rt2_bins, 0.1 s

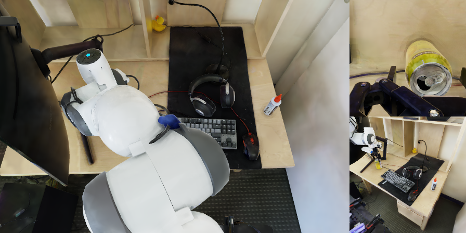R 591 329 111, -1 1 -100, -1 100 1, 89. Camera 167 87 936, 45 0 -89, 0 -100 0

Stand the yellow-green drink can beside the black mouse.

0 128 128 126 128 128 128 0
